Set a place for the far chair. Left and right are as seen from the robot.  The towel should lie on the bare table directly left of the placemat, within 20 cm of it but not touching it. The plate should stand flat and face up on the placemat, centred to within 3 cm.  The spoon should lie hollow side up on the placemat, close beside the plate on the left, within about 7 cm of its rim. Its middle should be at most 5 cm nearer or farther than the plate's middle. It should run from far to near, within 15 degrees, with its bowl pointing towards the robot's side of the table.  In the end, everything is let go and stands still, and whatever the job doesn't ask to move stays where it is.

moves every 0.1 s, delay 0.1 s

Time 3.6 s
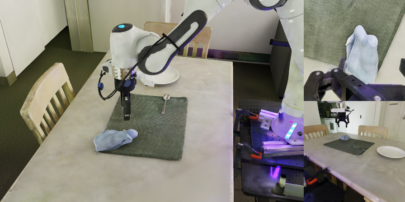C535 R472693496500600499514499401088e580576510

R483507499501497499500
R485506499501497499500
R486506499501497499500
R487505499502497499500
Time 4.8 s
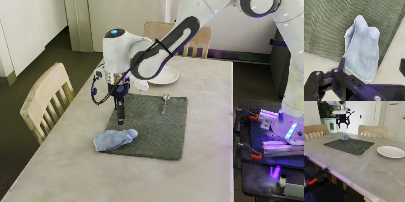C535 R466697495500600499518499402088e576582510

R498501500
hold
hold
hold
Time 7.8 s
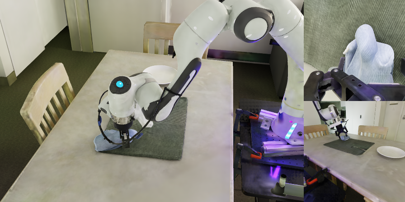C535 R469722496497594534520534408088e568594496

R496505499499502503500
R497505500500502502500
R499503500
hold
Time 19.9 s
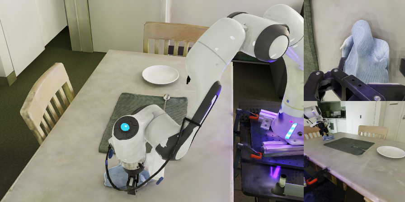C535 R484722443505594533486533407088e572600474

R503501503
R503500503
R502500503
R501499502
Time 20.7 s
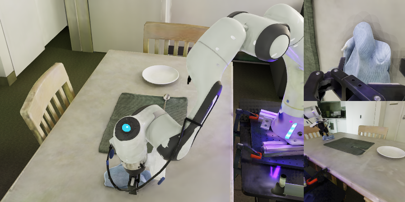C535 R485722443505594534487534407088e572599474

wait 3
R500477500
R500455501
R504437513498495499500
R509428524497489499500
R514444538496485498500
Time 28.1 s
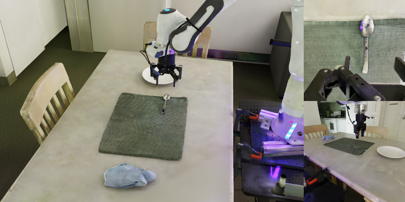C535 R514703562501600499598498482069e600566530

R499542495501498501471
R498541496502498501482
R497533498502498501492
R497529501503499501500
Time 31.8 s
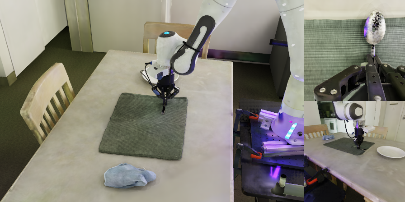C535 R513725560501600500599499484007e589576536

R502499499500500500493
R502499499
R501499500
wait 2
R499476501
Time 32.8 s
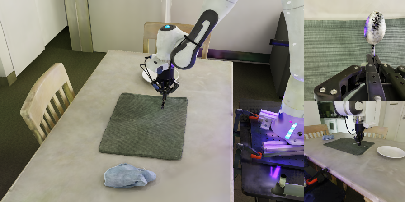C535 R512717561500600502599501484007e593572534

R505496495
R504502495497500498493
R502502496497500499493
R500501497
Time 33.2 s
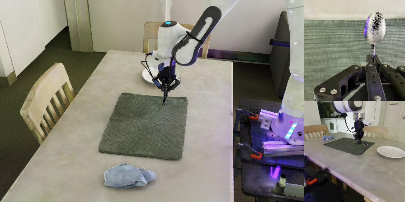C535 R514714561500600502599500484007e595569532

R499500498
hold
hold
R498500501
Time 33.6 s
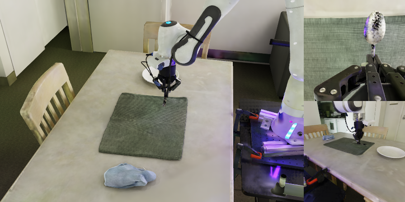C535 R514714560500600500599500483006e595569533

R498500501
R498500501
R498500501
R498500501
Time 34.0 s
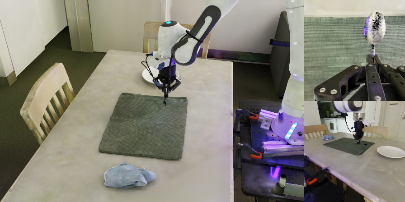C535 R514714560500600500599500484006e595569533

R498500501
R498500501
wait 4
R494497486500507499493
R489493473500514499494
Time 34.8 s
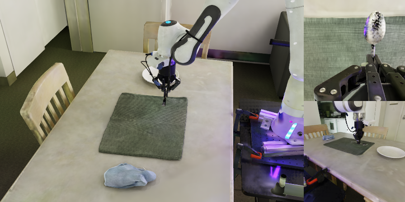C535 R514714560500600500599500484006e595569532

R487491468500516500494
R484491461501520500494
R485490459501524500493
R486491459501528499494
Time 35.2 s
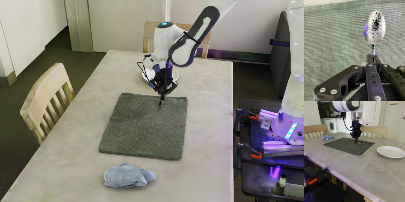C535 R509713551500600499595499470006e594569530

R486491460502530499494
R487493463502531499493
R488494466502531500494
R489495468502531500494
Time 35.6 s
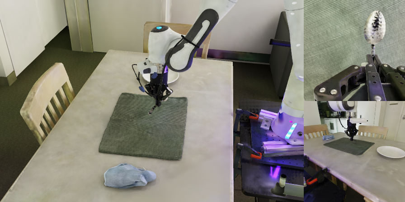C535 R504712538501600498584498446006e591569524

R489496469502531499494
R488496469502531499493
R487497469502531499494
R486498469502531500494
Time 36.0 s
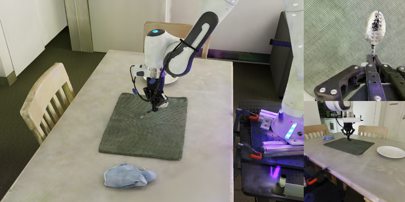C535 R500711527501600498565498424006e590569519

R486500469502531500494
R486502469502531499494
R485503468502531499493
R483503467502531499494
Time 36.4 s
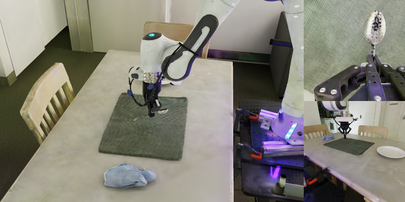C535 R496710517500600498541498409006e588570514

R482503466502531499494
R481503464502531499494
R480504462502531499494
R481513464502529500494
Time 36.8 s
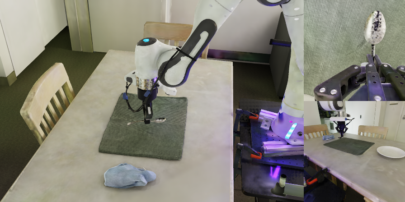C535 R492710505500600498513498401006e585572509

R483520469502525500494
R486524476502522500494
R488521487502516500494
R489521495502511501494
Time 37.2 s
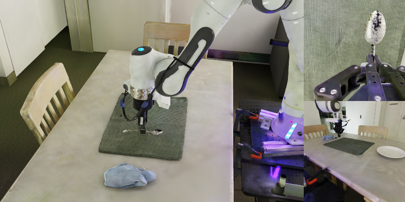C535 R488713494501600497491498400006e581575504

R490520501502507501494
R492519503502505502494
R492518503502504502494
R493516502502504502494
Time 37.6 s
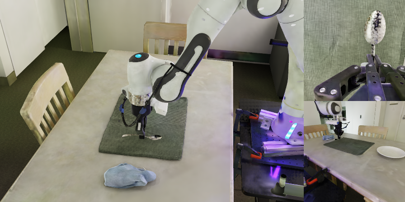C535 R487718493502600497487498401006e578579503

R493514501502504502494
R493513501502503502494
R493513501502503503494
R494512501502503503494
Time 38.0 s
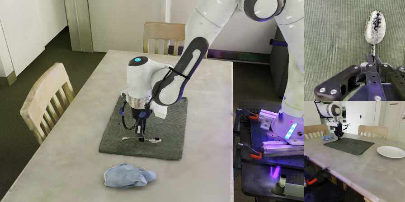C535 R487722493503600497486498401006e576581503

R494509501503503502494
R495506501503503502494
R494504501503503502494
R494503502502503502494
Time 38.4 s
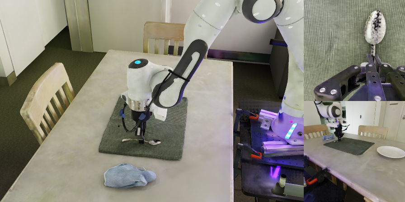C535 R487724493502600497486498401006e575582503

R495503503502503502494
R496503503502502502494
R497503502
R499502501
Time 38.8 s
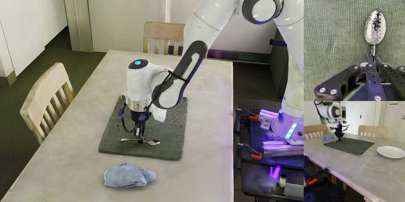C535 R486724493501600498484499401006e575582502

hold
hold
hold
hold
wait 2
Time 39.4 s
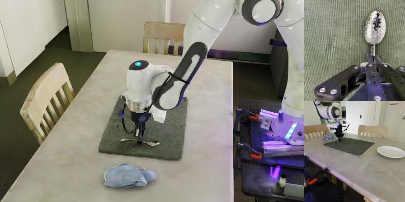C535 R486725493500600499484499401007e575583502

R500499500500500500525
R500499500500500500525
R500499500500500500524
R501499500500500500515
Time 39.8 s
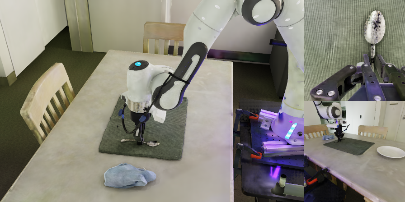C535 R486725493500600500484500401022e575583502

R501499500500500500505
hold
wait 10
R501476500
R501453501
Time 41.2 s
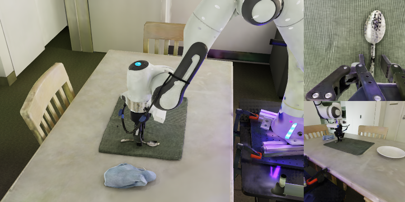C535 R485724493500600500484500401032e576582502

R507434510497504500500
R515423519495507499500
R524438530493509499500
R531458536491509499500
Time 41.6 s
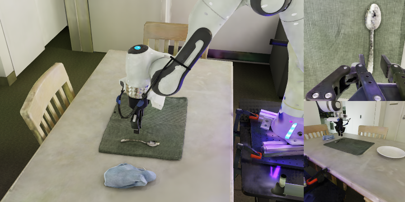C535 R483708497498600499480498402032e582575504

R534477537490508499500
R530491526492505499500
R527498525492504500500
R525501525491505501500
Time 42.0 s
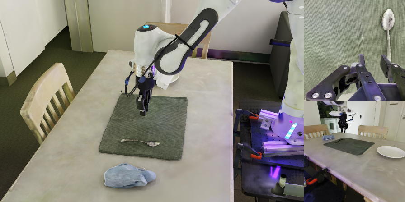C535 R490699510497600494470493405032e590568510

R524502530490506503500
R520501526491505503500
R520500528492505504500
R520499528491506504500
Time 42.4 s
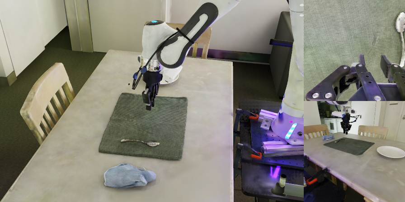C535 R496700521496599487463487408032e594566514

R521500532491507505500
R517499526492506505500
R518499528492506505500
R518499529492507506500
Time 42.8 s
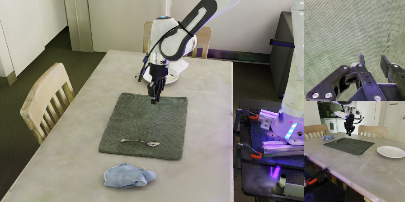C535 R501701532492598481456480413032e596565518

R519500533491508506500
R516499527493507506500
R516499529493507506500
R516499530493508507500
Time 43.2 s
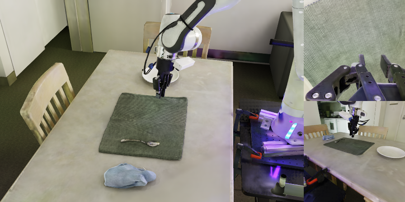C535 R506702543487596476449472419032e599564522

R517499534492509507500
R515499528493507507500
R516499530493507507500
R516499530493508507500
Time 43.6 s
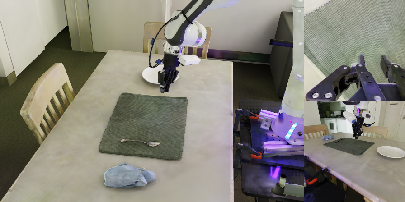C535 R511702554480594472442465426032e601564526

R517500533492509508500
R515500526493507507500
R515500529492507507500
R515501531492507507500
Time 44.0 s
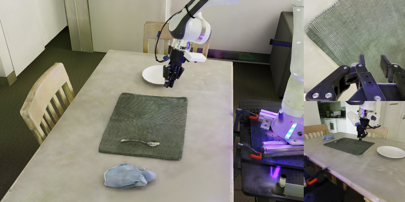C535 R516702564472591470437459434032e603564530

R516502536492508508500
R511503531493507508500
R510504533494507508500
R509505536494508509500
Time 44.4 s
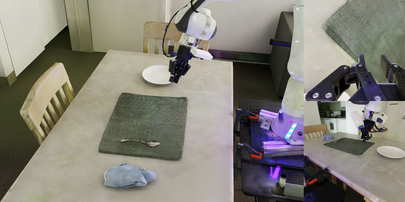C535 R522702574465588468434452442032e606564534

R509505541493509510500
R505504536494507509500
R506505539495507509500
R505505541495507509500
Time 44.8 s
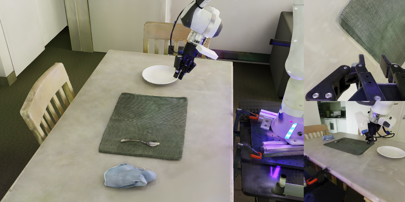C535 R528702585457584467432446451032e607565538

R506505544495508510500
R504505538496507509500
R505506540496507510500
R506506542496507510500
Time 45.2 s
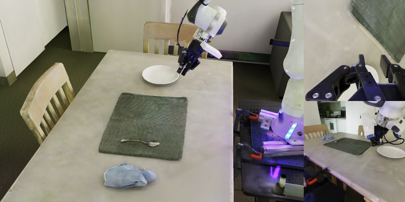C535 R532703596450580468431440459032e609567543

R507506546496508510500
R505506540497506509500
R505506542498506509500
R505506544498506510500
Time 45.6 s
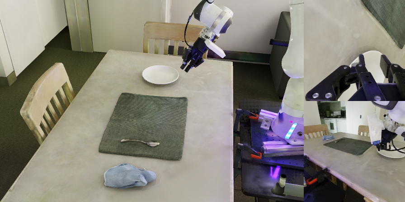C535 R537703606443576470431435467032e610570549

R506506547498506510500
R505506542498505509500
R505506539499505508500
R502506534499504508500
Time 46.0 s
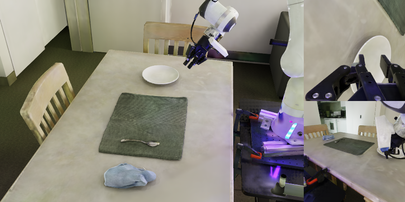C535 R542704617437573472432431473032e612573554

R500505531500503507500
R499504527500502507500
R498504525501502506500
R497504522501502506500
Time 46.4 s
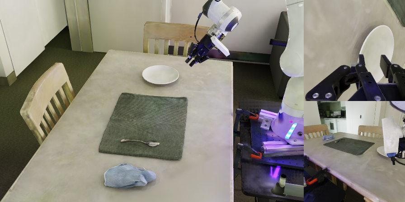C535 R544705624434571473433429477032e612576558

R497504519501501506500
R497504518500501506500
R497504518500501506500
R497504519501501505500
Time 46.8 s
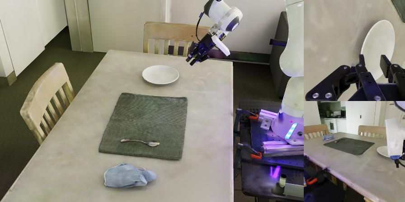C535 R545705627433570474434428478032e613577560

R496504516501501505500
R495503513501501505500
R494503510501500505500
R494502509501500505500
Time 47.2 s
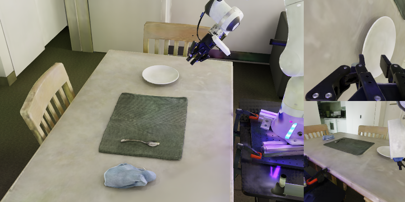C535 R546705629432569474434428479032e613578561

R494502509501500504500
R495502509501500504500
R496503508501500504500
R497503505
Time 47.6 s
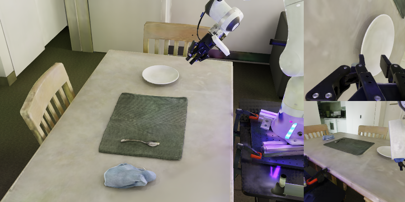C535 R545705630431568475436426479032e613579562

R498503503
hold
hold
R500498499
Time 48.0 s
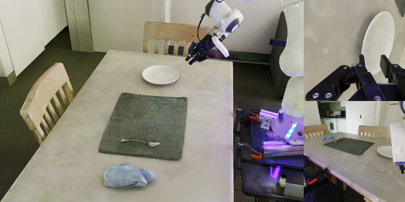C535 R544706631429566475438425478032e612580563

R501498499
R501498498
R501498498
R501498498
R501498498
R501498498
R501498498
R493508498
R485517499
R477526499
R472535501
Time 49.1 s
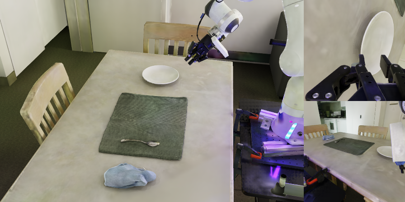C535 R543707631429565475438424479032e612581563

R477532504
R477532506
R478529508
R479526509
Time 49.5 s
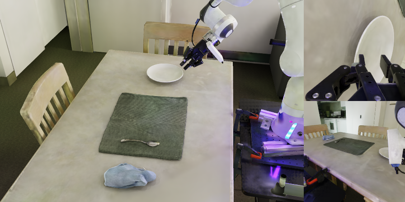C535 R537713629429565473438424479032e609585565

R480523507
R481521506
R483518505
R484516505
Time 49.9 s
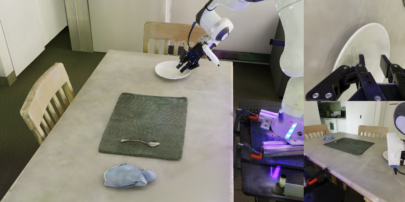C535 R533717629429565473438424479032e606589567

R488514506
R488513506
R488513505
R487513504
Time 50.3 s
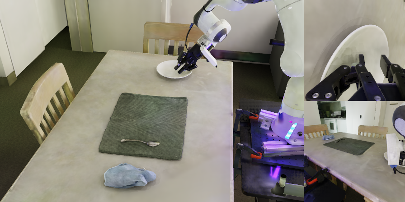C535 R530718629429565473439424479032e605590567

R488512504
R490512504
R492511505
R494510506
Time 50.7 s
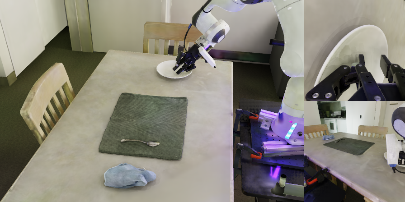C535 R528719628429565473439424478032e604591567

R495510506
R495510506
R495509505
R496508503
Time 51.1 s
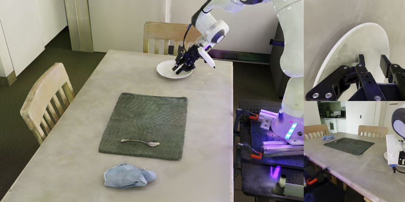C535 R527720629429565474438424478032e604591568

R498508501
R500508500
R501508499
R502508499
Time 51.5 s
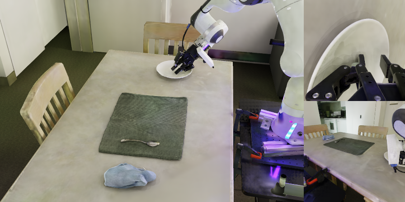C535 R526720630429565475439424478032e604592568

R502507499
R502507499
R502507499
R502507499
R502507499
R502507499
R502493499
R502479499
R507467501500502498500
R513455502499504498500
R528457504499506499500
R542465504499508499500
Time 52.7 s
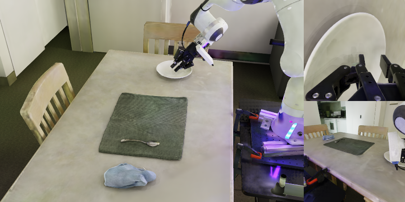C535 R526716633428566478437425479032e605590567

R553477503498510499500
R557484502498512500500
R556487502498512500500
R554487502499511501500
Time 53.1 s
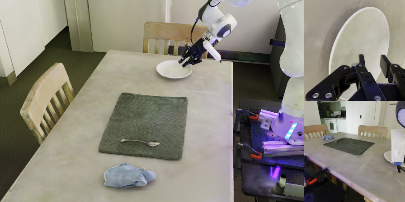C535 R538713638428567485434426486032e609586566

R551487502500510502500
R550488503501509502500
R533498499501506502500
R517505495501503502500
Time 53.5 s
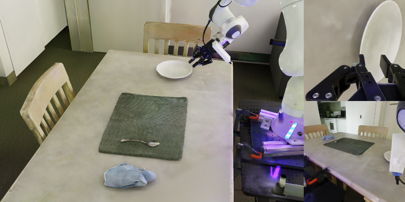C535 R552716642427568492432426494032e613584567

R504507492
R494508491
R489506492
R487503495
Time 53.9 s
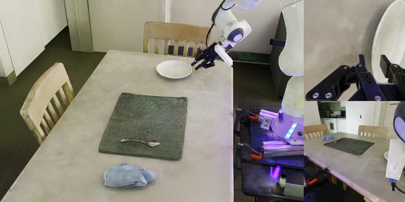C535 R554720641426567494433426496032e613586568

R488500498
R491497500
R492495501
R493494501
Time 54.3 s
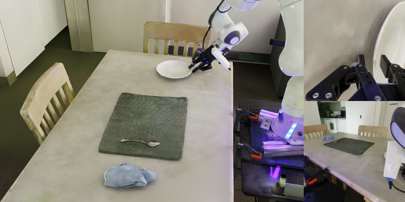C535 R550723640427568494432426496032e612588569

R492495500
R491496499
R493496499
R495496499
